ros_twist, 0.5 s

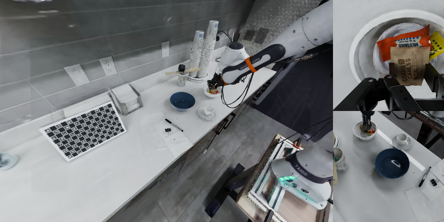R 609 -153 66, 19 -20 -96, 46 88 -9, 43. Camera 274 599 601, 51 -43 -74, -63 -78 1

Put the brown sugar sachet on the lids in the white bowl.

twist: {linear: {x: 0.000, y: -0.001, z: -0.001}, angular: {x: 0.00, y: 0.00, z: 0.00}}
gripper: {position: 0.032}
